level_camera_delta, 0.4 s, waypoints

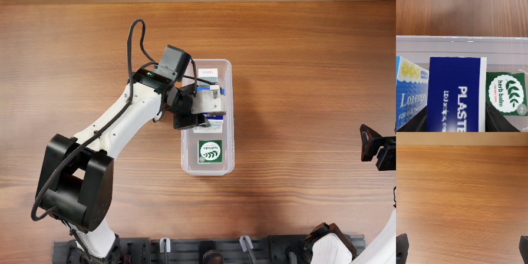R 404 682 224, -5 51 86, 100 2 5, 94. L 19 797 294, 57 82 1, 1 0 -100, 39. Camera 911, 0 95 30, 100 0 0

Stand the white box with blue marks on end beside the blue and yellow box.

R500500500500500500501 L499515501497500501496
